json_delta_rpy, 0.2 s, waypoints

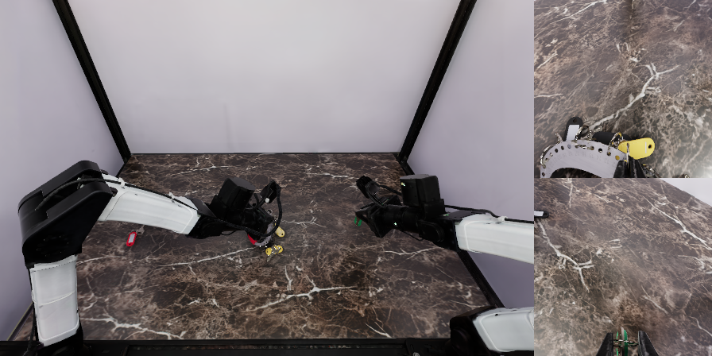R 323 -265 106, 69 41 -60, 60 -79 14, 20. L 328 -8 73, 51 -62 -60, -77 -64 0, 2. Camera -171 2 656, 76 0 -65, -1 -100 0

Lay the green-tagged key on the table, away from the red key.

{"right": {"position": {"x": 24.8, "y": -34.7, "z": 6.3}, "rotation": {"roll": -0.3, "pitch": 3.5, "yaw": -9.2}, "grip": 0.19}, "left": {"position": {"x": 20.3, "y": -3.8, "z": 11.8}, "rotation": {"roll": -1.2, "pitch": -1.0, "yaw": 10.4}, "grip": 0.00}}
